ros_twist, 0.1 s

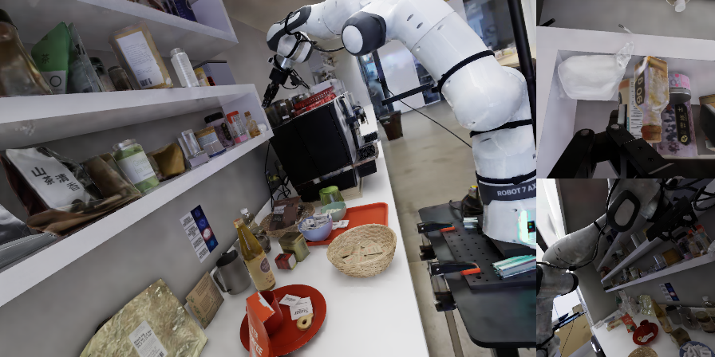R 658 -448 604, 74 7 -67, -10 99 0, 68. Camera 236 756 552, 40 -89 -20, -88 -31 -37

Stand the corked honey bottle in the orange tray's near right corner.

twist: {linear: {x: 0.046, y: 0.030, z: -0.041}, angular: {x: 0.00, y: -0.02, z: -0.51}}
gripper: {position: 0.067}
